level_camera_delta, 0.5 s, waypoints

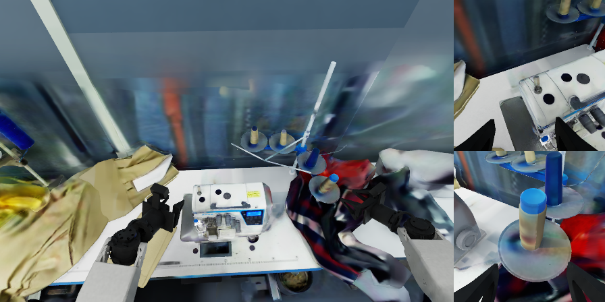R 448 721 408, -51 38 78, 84 0 55, 62. L -165 642 347, 34 46 82, 92 0 -38, 54. Base. Camera 1001, 0 75 66, 100 0 0

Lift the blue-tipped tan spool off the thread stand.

R471541551499501500501 L500500500500500500501 B500500500
